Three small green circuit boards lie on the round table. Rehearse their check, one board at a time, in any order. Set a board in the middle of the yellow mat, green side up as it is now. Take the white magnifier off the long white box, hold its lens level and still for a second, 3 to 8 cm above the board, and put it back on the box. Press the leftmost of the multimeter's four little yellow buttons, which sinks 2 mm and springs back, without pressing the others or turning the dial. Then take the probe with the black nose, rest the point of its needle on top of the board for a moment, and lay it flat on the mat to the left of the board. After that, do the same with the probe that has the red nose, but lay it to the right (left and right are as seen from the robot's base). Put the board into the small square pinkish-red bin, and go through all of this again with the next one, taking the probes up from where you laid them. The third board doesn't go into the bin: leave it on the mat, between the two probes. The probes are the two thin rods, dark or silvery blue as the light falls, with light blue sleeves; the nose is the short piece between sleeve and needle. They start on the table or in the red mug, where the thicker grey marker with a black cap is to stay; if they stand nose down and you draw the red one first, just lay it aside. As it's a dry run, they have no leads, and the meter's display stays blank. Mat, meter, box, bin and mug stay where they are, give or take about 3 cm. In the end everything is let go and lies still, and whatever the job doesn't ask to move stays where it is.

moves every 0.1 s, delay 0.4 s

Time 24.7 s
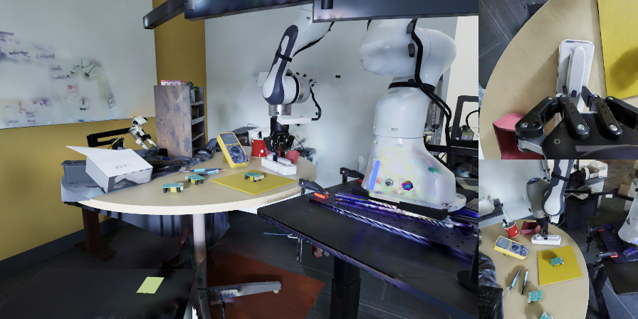C513 R536566547500600500411500454030e573414480

R495465485
R491461472
R487465458
R485471448
R484477443498503499490
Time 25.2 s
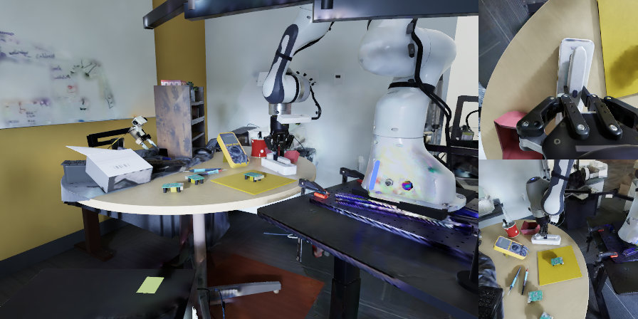C513 R536564548499600501412500453027e573413479

R485481442498503499490
R486484444499504499490
R486486445499504499490
R486488446500504499490
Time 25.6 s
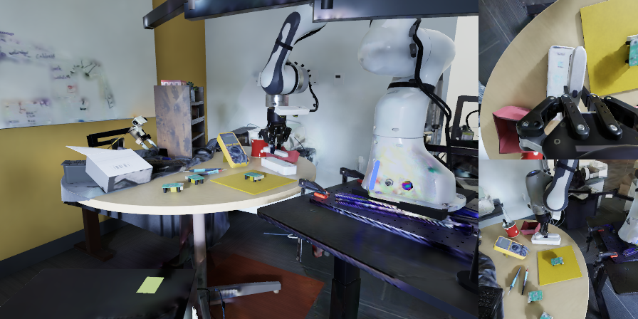C513 R531557541499600501413499451027e574408472

R485489447500504499490
R485491448500504500490
R485493450501503500490
R491493464501503500490
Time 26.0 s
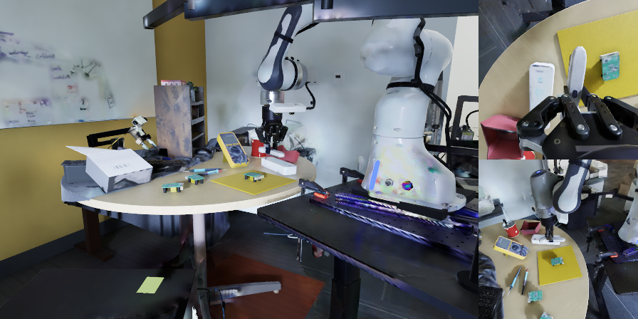C513 R526554526500600500413499451027e574404464

R492495468502504500490
R493496471502504501490
R493498472502504501490
R495497477501503501490
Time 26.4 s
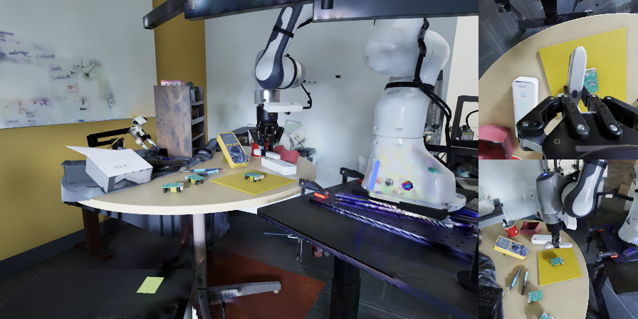C513 R521554512500600498413500451027e574402458

R496499480501503500490
R497500484501503500490
R497501485501503500490
R496502486501503500490
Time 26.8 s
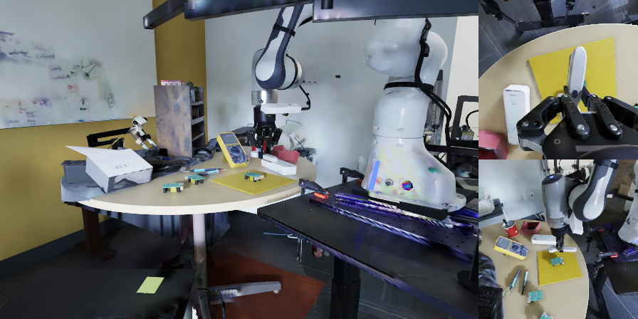C513 R518554504500600499413500451027e574401456

R496503487501503501490
R496504488501503501490
R496505488501504500490
R497505488501504500490
